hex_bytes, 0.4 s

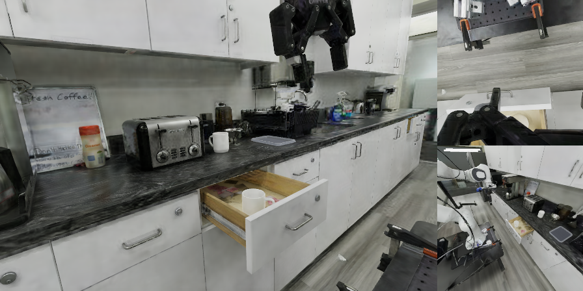R 164 -30 345, 22 97 3, -87 21 -44, 85. Camera 248, -1 21 98, 100 5 0

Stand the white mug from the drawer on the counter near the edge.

36F815B657367A4755533
